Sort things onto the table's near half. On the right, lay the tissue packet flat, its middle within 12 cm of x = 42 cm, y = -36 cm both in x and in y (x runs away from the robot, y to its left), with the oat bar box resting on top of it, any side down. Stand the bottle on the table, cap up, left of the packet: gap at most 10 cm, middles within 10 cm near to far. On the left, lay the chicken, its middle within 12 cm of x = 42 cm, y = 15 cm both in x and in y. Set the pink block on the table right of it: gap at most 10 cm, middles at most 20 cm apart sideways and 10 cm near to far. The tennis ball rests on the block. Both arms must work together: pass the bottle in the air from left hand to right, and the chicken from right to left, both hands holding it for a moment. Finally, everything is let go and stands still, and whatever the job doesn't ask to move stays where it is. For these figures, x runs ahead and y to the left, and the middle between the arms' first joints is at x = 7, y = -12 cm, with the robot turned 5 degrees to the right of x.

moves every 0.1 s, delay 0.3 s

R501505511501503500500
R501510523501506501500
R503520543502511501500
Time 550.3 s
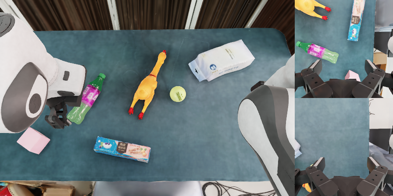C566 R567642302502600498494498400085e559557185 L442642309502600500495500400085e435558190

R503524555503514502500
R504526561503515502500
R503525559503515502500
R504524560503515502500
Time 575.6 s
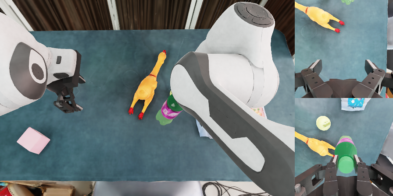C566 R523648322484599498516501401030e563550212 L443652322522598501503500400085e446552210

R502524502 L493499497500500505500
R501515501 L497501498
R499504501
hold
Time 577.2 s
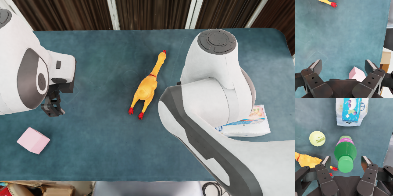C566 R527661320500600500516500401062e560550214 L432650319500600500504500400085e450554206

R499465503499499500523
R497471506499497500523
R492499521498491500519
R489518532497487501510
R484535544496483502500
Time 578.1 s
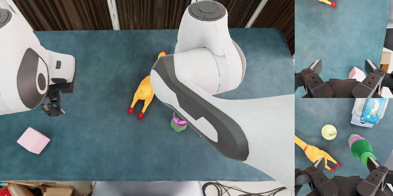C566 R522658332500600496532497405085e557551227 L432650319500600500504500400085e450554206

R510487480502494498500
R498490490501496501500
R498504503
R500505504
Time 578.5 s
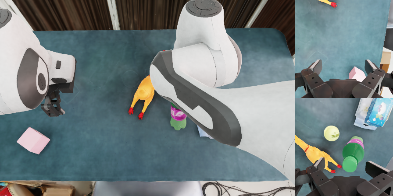C566 R522658333500600497539497408085e557551231 L432650319500600500504500400085e450554206

R500497500
R499497498
R499501498
hold
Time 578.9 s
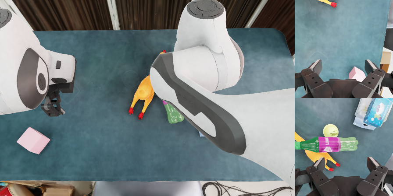C566 R522658333500600497540497408085e557551229 L432650319500600500504500400085e450554206

hold
hold
hold
hold
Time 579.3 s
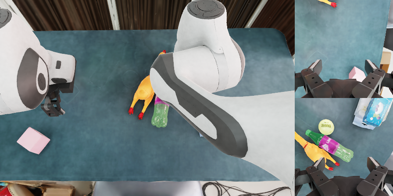C566 R522658332500600496540497408085e557551228 L432650319500600500504500400085e450554206

hold
hold
hold
hold
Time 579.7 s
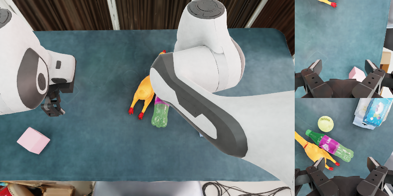C566 R522658332500600497540497408085e557551228 L432650319500600500504500400085e450554206

hold
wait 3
R497508511500496500460
R493517522501491500460
R487532541501485500460
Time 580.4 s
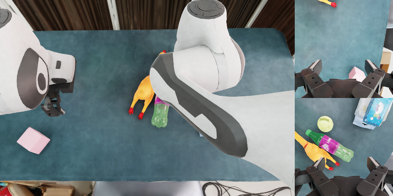C566 R522658332500600496540497408085e557551229 L432650319500600500504500400085e450554206

R485539551501482500468
R483541557501481500478
R484540556501480500487
R483539554501480499500
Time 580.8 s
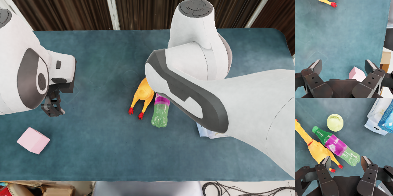C566 R518667343500600498555498416058e554554241 L432650319500600500504500400085e450554206

R483539555501480499500
R484537553501481500500
R486534549500483500500
R491523535500488500500
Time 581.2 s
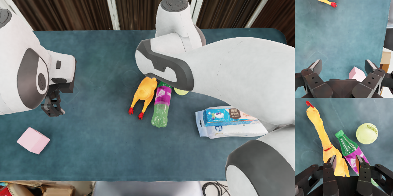C566 R510684365501600499577499436040e548567266 L432650319500600500504500400085e450554206

R493514524500492499500
R498503510500496500500
R501499503
R502498500
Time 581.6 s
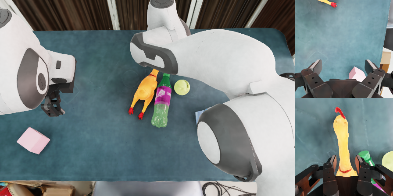C566 R504698382500600500589499454040e544583281 L432650319500600500504500400085e450554206

R500499499
hold
hold
hold
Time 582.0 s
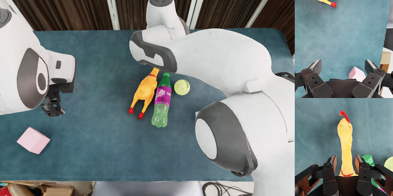C566 R504698384501600500590499456040e544585283 L432650319500600500504500400085e450554206

hold
hold
hold
hold
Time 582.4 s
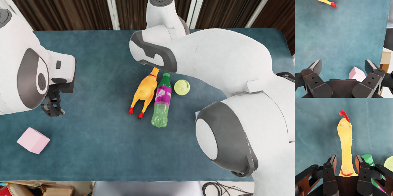C566 R504698383500600500590499456040e544585283 L432650319500600500504500400085e450554206

R501511500
R501521500
R500530501
R500529502
R500519502
R500512503
R500505502501500499460
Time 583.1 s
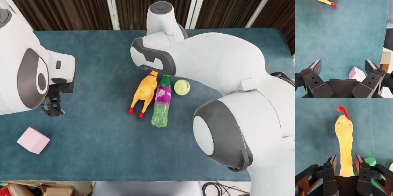C566 R504707383500600499590499456040e544588285 L432650319500600500504500400085e450554206

R500503502501500499460
R499501501501500500464
R500501501500500500473
R500501501500500500481
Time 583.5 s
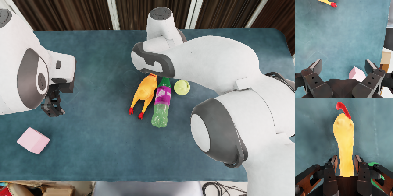C566 R504711383501600499590499456032e543591287 L432650319500600500504500400085e450554206

R500500501500500500481
R500485501500500500481
R500470501
R500461499
R500465498
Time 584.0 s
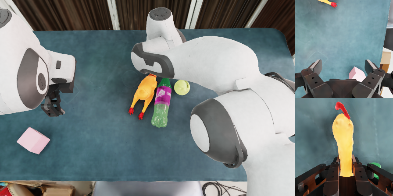C566 R504711383501600500590499456019e543590286 L432650319500600500504500400085e450554206

R500486498
R500498499
R500503499
hold
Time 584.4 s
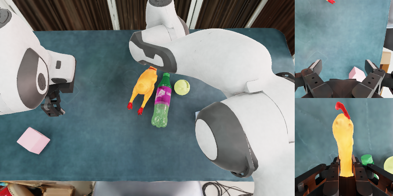C566 R504697384501600500590499456019e544585283 L432650319500600500504500400085e450554206

hold
hold
hold
hold
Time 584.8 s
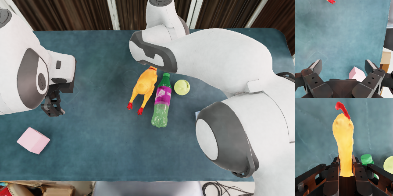C566 R504697383501600500590499456019e544584282 L432650319500600500504500400085e449553207

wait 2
R495496492500506500490 L505504508500500496500
R490492485500512500490 L510508515500500492500
R480485471500521500490 L518517530500501484500
R474482463500528500490 L523521538501501479500
R470480455500533499490 L523521539501500479500
R469479453500535499490 L521517533501500482500
R470479453500535499490 L516509522501501488500
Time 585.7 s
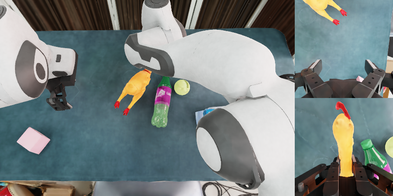C566 R499693375500600499577499436019e543579277 L437655327516599500503500400085e445552215

R471479455500534500490 L511506516501501491500
R476482463500529500490 L505502508501500496500
R479485469500524500490 L502500503
R487491480500517499490
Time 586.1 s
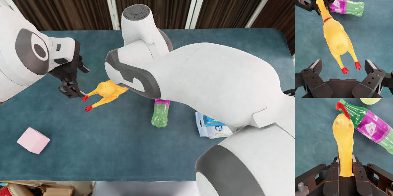C566 R486684356500600498536498407019e539568264 L444661339537593501503500400085e438550232

R492494487499511499490
R497498496500505499490
hold
hold
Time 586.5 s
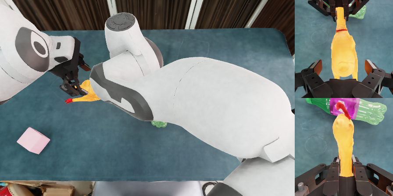C566 R478678344499600497506497400019e538563256 L445662341540592501503500400085e437551234

hold
hold
hold
hold
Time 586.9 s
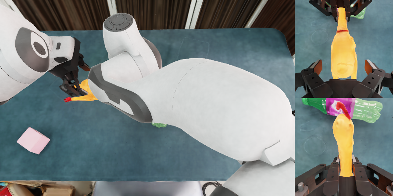C566 R478678343500600497503497400019e538563255 L445662340539592501503500400085e438551234

L506513500
L511526500
L516536501
L515536502
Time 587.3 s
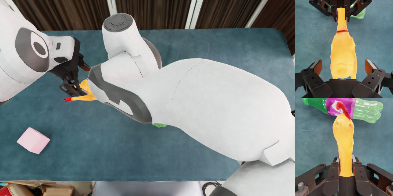C566 R478678344500600497503497400019e538563255 L445662340540592502503501400085e437551235

L510524502
L507517501
L503506502500500500460
L502502501500500500460
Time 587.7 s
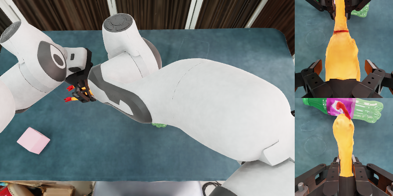C566 R478678344500600497503497400019e538563255 L450675340540592501503500400085e437552241

L501500501500500500460
L501501500499500500460
L501501499499500500460
L501501499499500500460
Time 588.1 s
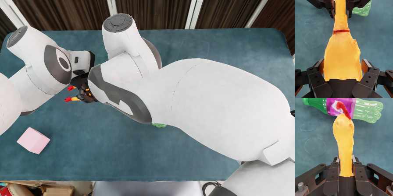C566 R478678344500600497503497400019e538563255 L451678341539592502503501400068e437552243

L501501499499500500460
L501501499499501500460
hold
hold
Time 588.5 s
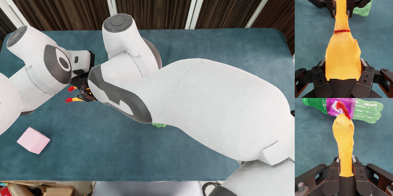C566 R478678344500600497503497400019e538563255 L451678341539592502503501400060e437552243

hold
hold
hold
hold
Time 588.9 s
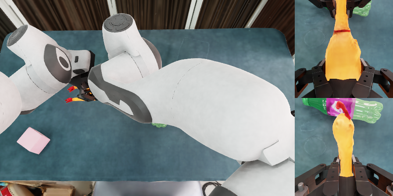C566 R478678344500600497503497400019e538563255 L451678341539592501503500400060e437552244

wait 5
R500500500500500501540
R500500500500500501540
R500500500500500500540
R502501499500500499532
R503489499499500499524 L498499502
R503475499499500499515 L498498503
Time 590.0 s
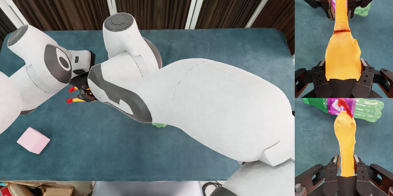C566 R477678344499600498503498400033e538563255 L452678340540592500502499400060e437552244

R508456499499500500530 L499499501
R512448497500500500524
R532461495500500499520 L494503497501507501490
R546476494500500499511 L489507494502514503490
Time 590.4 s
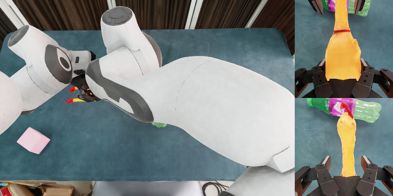C566 R478671344499600498503498400063e540561253 L452678340539592501502500400060e437552244

R561489492 L479515488503525505490
R564490492 L473520484504534507490
R559489491501499500500 L468523481502539506490
R555490491 L467522482501541505490
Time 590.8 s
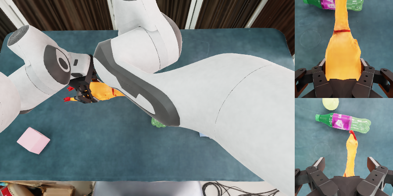C566 R492655343500600498502498400085e547556244 L449680338536593497486502401060e436552245

R540494493 L468522483499542503490
R528497495 L469523483498542502490
R511500497 L476526487497537500490
R503501497 L482528491496532499490
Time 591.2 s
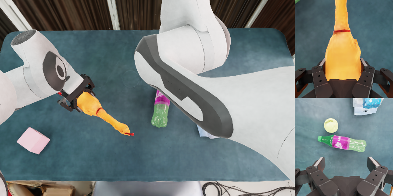C566 R515650341500600500503500400085e556552234 L436689330523596483433502426060e434554250

R500501498 L492532497498519499490
R501501498 L497534500499508500490
R501501498 L499525501
R501501498 L499516501
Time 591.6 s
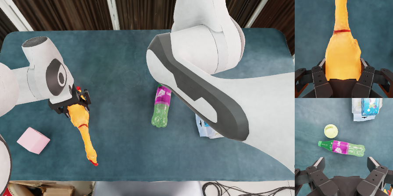C566 R520650341500600500503500400085e557551232 L427700324511595470405501467060e431557258

L500504503
L500502502
L500501501501499501525
L500501501500499501525
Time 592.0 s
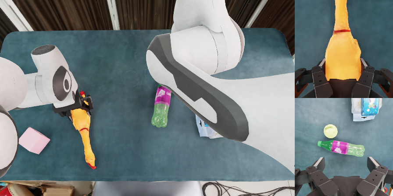C566 R520650341500600499503499400085e557551232 L426709324510594469404501472060e429561265

L500501500500500501525
L500500500500500500518
L500500500500500500509
hold
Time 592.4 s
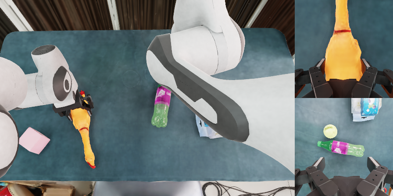C566 R520650341500600499503499400085e557551232 L426709324510595469404500471071e429561265

hold
hold
hold
hold
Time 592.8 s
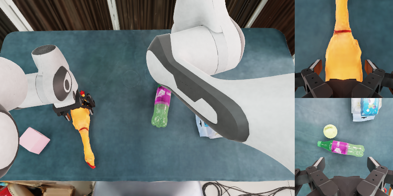C566 R520650341500600499503499400085e557551232 L426709324509595469404500472085e429561265

L499489504
L498477508
L496457513
L495446514500499500500
L487454507501493500500
L481468498501488501500
L466490481502482502500
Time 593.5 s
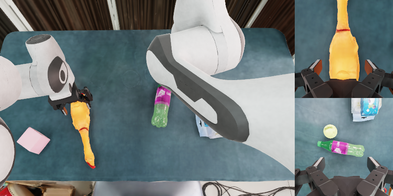C566 R520650341500600499503499400085e557551232 L425698329509595469404500471085e430558260

L458499473502479502500
L452505465503479502500
L451507465503479501500
L453507466502479501500
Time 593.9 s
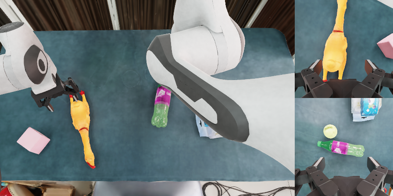C566 R520650341500600499503499400085e557551232 L415687326513596474412499452085e430554250

L453507466502479500500
L458506471501481500500
L464505475501484500500
L477503484500489500500
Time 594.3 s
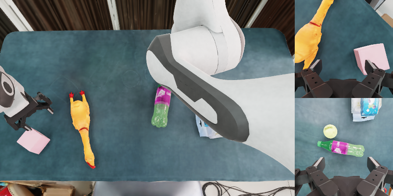C566 R520650341500600499503499400085e557551232 L395689311519596482432499427085e427553243

L484502489500493500500
L494502495500497500500
L498501499
hold
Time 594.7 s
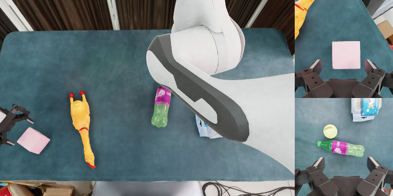C566 R520650341500600499503499400085e557551232 L382691302522597487448500414085e425552240

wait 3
L503513499
L505525497
L507535496
L506534497
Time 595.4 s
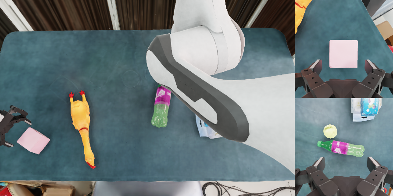C566 R520650341500600499503499400085e557551232 L381692301522597487450500414085e424553241

L505523498
L504516498
L501506499501501500460
L500502500501501500460
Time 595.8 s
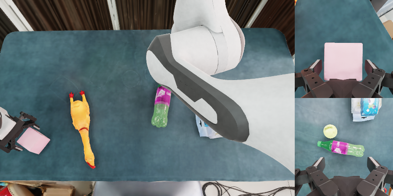C566 R520650341500600499503499400085e557551232 L383704299522597487450500414085e420555248

L500500500500500500460
L500499500500500500460
L500500499500500500460
L500500499500500500460
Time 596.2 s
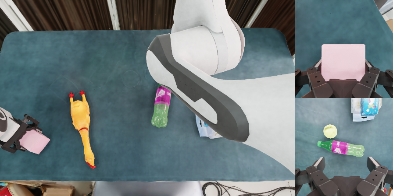C566 R520650341500600499503499400085e557551232 L384707299522597487449500414068e419556250

L500484499500500500460
L500469500
L500460499
L500465498
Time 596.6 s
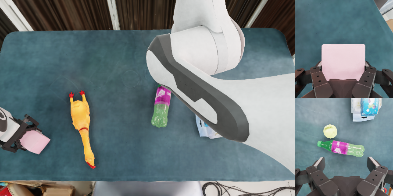C566 R520650341500600499503499400085e557551232 L384707299522597487449500414064e420556249

L500485498
L499497499
L499502499
hold
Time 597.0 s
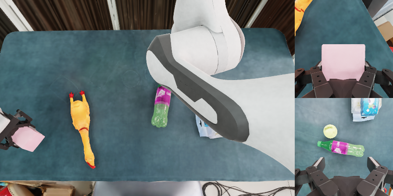C566 R520650341500600499503499400085e557551232 L384693299522597488449501414064e425552240

hold
hold
L511494502500498500490
L524489505500496500490
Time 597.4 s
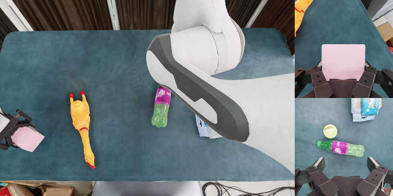C566 R520650341500600499503499400085e557551232 L384693299522597488449500414064e426552239

L546481509500493500490
L557478511500491500490
L563480512500490500490
L562483512500489500490
L563490512500490500490
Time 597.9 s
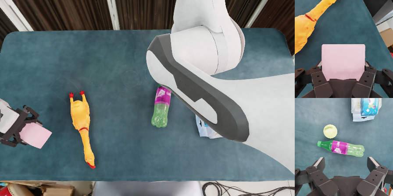C566 R520650341500600499503499400085e557551232 L396688302523597489456500410064e430551233

L564493512501491500490
L564503513501491500490
L562512512500491500490
L560522512500491500490
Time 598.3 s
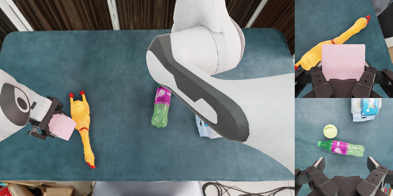C566 R520650341500600499503499400085e557551232 L422682308524597492469500405064e438550223

L559527514500491499490
L547533511500493499490
L536537509500495499490
L517536506
